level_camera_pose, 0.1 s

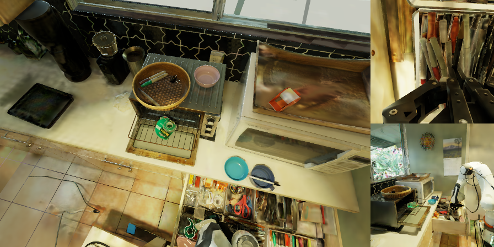R 261 1010 -113, 18 98 -4, 19 1 98, 7. Camera 882, 0 89 46, 100 0 0
R565753222518598496519501598007

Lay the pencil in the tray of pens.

R570753224520598495522500598000
